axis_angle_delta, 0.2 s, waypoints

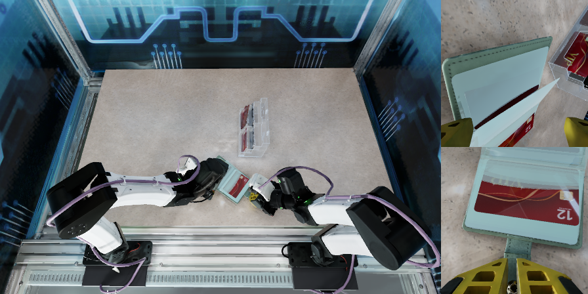R 183 -110 16, 33 68 -66, 90 -43 1, 5. L 236 6 59, 56 -39 -73, 57 -45 69, 71. Camera -169 -12 933, 51 1 -86, 1 -100 -1

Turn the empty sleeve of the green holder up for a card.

right position: 0.0 0.0 0.0; gripper: 0.5
left position: -0.1 -0.3 1.0; rotation: -0.81 -0.26 0.53 1.9; gripper: 7.0
